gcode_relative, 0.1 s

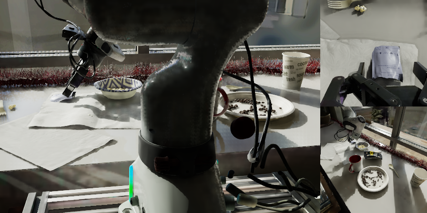R 535 219 26, -1 59 -81, 100 0 -2, 88. Camera -480 109 347, 92 -16 -35, -17 -99 1

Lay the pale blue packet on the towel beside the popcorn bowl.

G91 G1 X0.1 Y-0.2 Z15.6
